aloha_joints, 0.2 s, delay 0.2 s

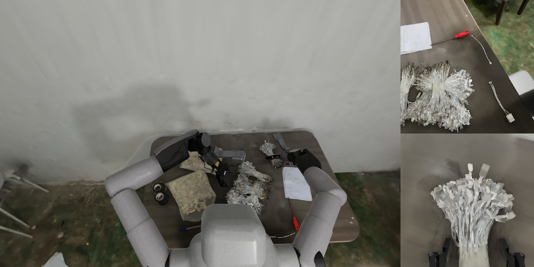R joints 82 42 -123 -44 98 21 18, 642 -380 22, 55 17 -82, 29 -96 0, 66. L joints -108 32 97 -94 -53 34 -69, 359 -34 294, -19 -47 -86, -93 37 1, 68. Camera -91 80 1185, 63 0 -78, -3 -100 -3
[-1.894, 0.560, 1.696, -1.649, -0.926, 0.599, -1.208, 0.96, 1.426, 0.738, -2.148, -0.771, 1.704, 0.367, 0.317, 0.93]

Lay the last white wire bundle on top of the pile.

[-1.894, 0.560, 1.696, -1.649, -0.926, 0.599, -1.208, 0.97, 1.409, 0.722, -2.147, -0.745, 1.707, 0.359, 0.325, 0.16]
